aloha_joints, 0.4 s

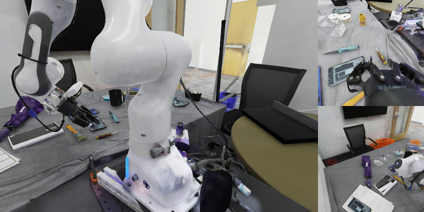R joints 8 29 14 -128 -39 112 -15, 383 34 66, -31 -65 -70, -90 43 1, 57. Camera -315 224 433, 72 -58 -38, -63 -78 0
[0.135, 0.499, 0.238, -2.230, -0.678, 1.948, -0.258, 0.64]

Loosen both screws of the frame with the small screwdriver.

[0.361, 0.592, 0.236, -2.316, -0.969, 1.816, -0.163, 0.41]
